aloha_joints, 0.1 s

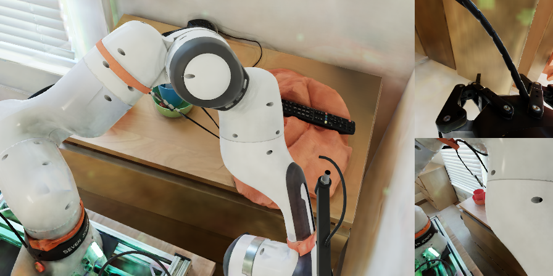R joints -32 59 -40 -130 128 94 -78, 267 -456 -68, 84 -16 -52, 53 6 85, 78. Camera -303 -469 1059, 54 25 -80, 42 -91 0
[-0.564, 1.025, -0.706, -2.270, 2.234, 1.635, -1.353, 0.88]

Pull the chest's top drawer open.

[-0.574, 1.036, -0.706, -2.243, 2.207, 1.613, -1.319, 0.89]
